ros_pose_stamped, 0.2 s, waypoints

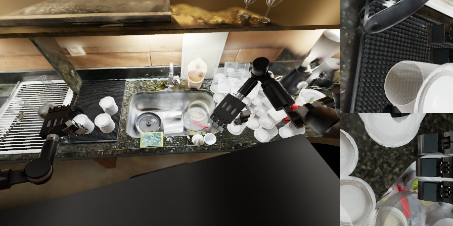R 340 -439 33, 11 -41 -91, -19 -90 38, 33, tips -112 -66 130, -103 -105 130, -78 -122 129, -56 -142 123. L 518 352 61, -1 -14 -99, 83 55 -8, 56, tips -107 55 138, -133 142 133, -94 145 134, -66 157 127. Base. Head -14 57. Camera 40 -17 767, 53 -13 -84, -24 -97 0
right_pose: {position: {x: 0.3400, y: -0.4390, z: 0.0333}, orientation: {x: 0.973, y: -0.082, z: 0.076, w: 0.203}}
right_gripper: {position: 0.0334}
right_thumb: {thumb_x: -0.1122, thumb_y: -0.0661, thumb_z: 0.1300}
right_index: {index_x: -0.1033, index_y: -0.1049, index_z: 0.1300}
right_middle: {middle_x: -0.0785, middle_y: -0.1222, middle_z: 0.1291}
right_ring: {ring_x: -0.0560, ring_y: -0.1415, ring_z: 0.1229}
left_pose: {position: {x: 0.5177, y: 0.3519, z: 0.0613}, orientation: {x: 0.469, y: 0.880, z: -0.064, w: 0.030}}
left_gripper: {position: 0.0562}
left_thumb: {thumb_x: -0.1070, thumb_y: 0.0553, thumb_z: 0.1381}
left_index: {index_x: -0.1328, index_y: 0.1417, index_z: 0.1331}
left_middle: {middle_x: -0.0943, middle_y: 0.1446, middle_z: 0.1336}
left_ring: {ring_x: -0.0658, ring_y: 0.1570, ring_z: 0.1266}
base: {forward: 0.0000, left: 0.0000, turn_left: 0.000}
head: {pan: -0.249, tilt: 1.000}

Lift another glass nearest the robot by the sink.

right_pose: {position: {x: 0.3423, y: -0.4402, z: 0.0327}, orientation: {x: 0.972, y: -0.084, z: 0.077, w: 0.203}}
right_gripper: {position: 0.0000}
right_thumb: {thumb_x: -0.1146, thumb_y: -0.0750, thumb_z: 0.1217}
right_index: {index_x: -0.0871, index_y: -0.0820, index_z: 0.1070}
right_middle: {middle_x: -0.0554, middle_y: -0.0889, middle_z: 0.1061}
right_ring: {ring_x: -0.0350, ring_y: -0.1086, ring_z: 0.0999}
left_pose: {position: {x: 0.5180, y: 0.3517, z: 0.0616}, orientation: {x: 0.469, y: 0.880, z: -0.063, w: 0.031}}
left_gripper: {position: 0.0542}
left_thumb: {thumb_x: -0.1074, thumb_y: 0.0548, thumb_z: 0.1384}
left_index: {index_x: -0.1324, index_y: 0.1413, index_z: 0.1339}
left_middle: {middle_x: -0.0942, middle_y: 0.1446, middle_z: 0.1339}
left_ring: {ring_x: -0.0659, ring_y: 0.1572, ring_z: 0.1266}
base: {forward: 0.0000, left: 0.0000, turn_left: 0.001}
head: {pan: -0.247, tilt: 0.998}
